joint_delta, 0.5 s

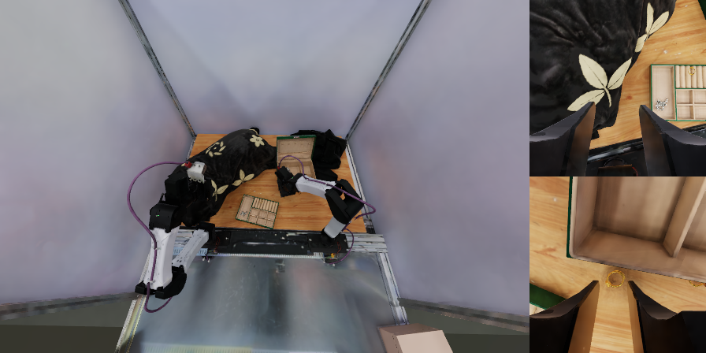R joints 41 96 55 -28 9 23, 257 -96 30, 37 12 -92, 28 -96 -2, 31. L joints -9 35 66 -65 4 2, 162 268 288, 80 -20 -56, -23 -97 1, 45. Camera -174 -5 949, 51 3 -86, 3 -100 -2

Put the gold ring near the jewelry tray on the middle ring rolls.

R502516496502507505501 L500500500500500500499
